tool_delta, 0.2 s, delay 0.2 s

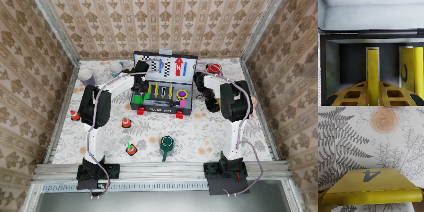R 319 871 531, 57 82 2, 1 1 -100, 79. L -106 835 609, 6 91 42, 99 -1 -12, 7. Camera 901, -1 86 51, 100 1 0

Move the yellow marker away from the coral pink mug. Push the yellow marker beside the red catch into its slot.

R500500500500500500501 L494499512501497501493
